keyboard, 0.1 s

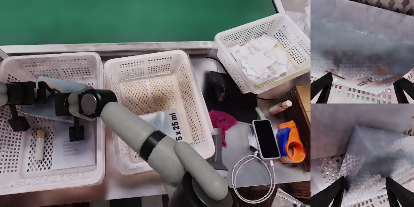R -234 596 212, -41 86 31, -91 -35 -22, 56. L -341 591 242, 21 90 38, -97 23 1, 82. Camera 726, 7 94 35, 100 -7 0

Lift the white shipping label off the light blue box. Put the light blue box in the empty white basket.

R> a2 w3 x1 L> s4
